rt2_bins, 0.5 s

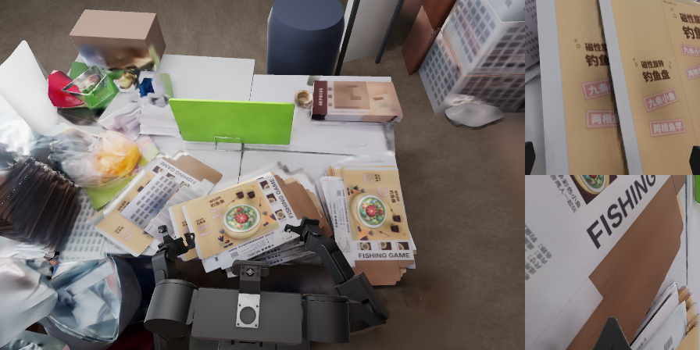R 434 -200 131, 73 14 -67, 68 -14 72, 0. L 322 313 137, 70 -15 -70, 24 -87 43, 99. Camera -101 -35 1410, 51 2 -86, 5 -100 1

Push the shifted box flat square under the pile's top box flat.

0 129 128 129 128 128 128 255 128 127 121 128 129 128 2
